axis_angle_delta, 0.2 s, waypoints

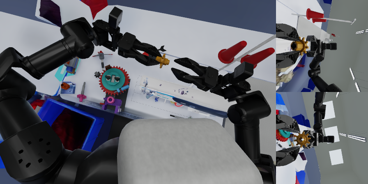R 390 -34 364, 16 99 7, 97 -14 -21, 38. L 400 38 361, -16 -98 -9, -97 14 20, 26. Camera 149 58 863, 20 5 -98, 24 -97 0

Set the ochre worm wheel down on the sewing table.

right position: 0.0 -0.5 -0.2; rotation: -0.55 0.72 -0.43 0.3; gripper: 3.9
left position: 0.0 0.0 0.0; gripper: 1.2
